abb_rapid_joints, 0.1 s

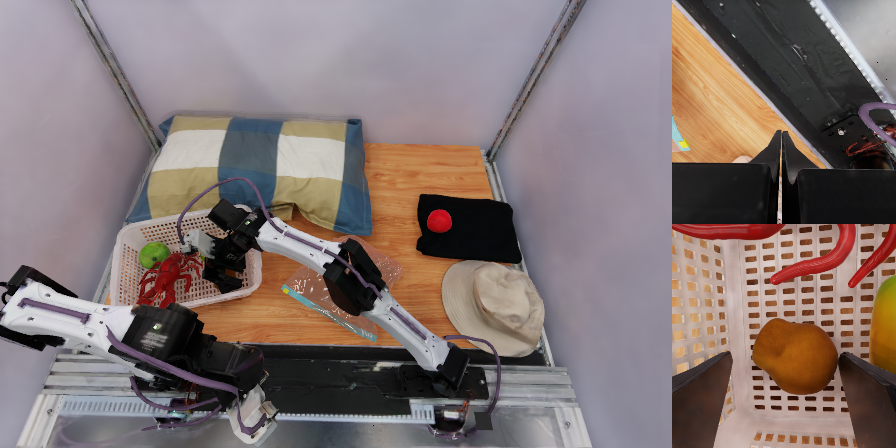R joints 59 151 138 -47 -33 -31, 237 243 50, -25 64 -72, 96 23 -14, 81. L joints -102 61 64 -71 0 32, -25 106 201, -10 -38 -92, -72 66 -20, 0. Camera -149 -38 919, 54 -1 -84, 2 -100 2
T_ROB_R: MoveAbsJ [59.3,151.1,138.0,-46.5,-33.2,-31.5], vmax, fine, tool0;
T_ROB_R: g_MoveTo 81.4;
T_ROB_L: MoveAbsJ [-102.4,60.6,64.2,-70.7,0.4,32.2], vmax, fine, tool0;
T_ROB_L: g_MoveTo 0.0;

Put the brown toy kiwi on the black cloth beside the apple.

T_ROB_R: MoveAbsJ [59.0,153.1,138.2,-44.3,-34.4,-31.6], vmax, fine, tool0;
T_ROB_R: g_MoveTo 80.3;
